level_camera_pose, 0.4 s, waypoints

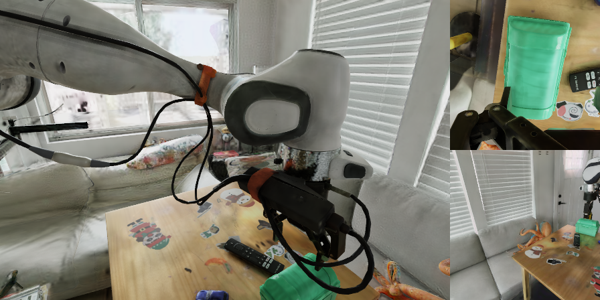R 131 333 344, -1 100 -2, -64 1 77, 87. Camera 463, 0 35 94, 100 0 0
R533583336499600498436501577087

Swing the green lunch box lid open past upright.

R535586333500600500443500582087
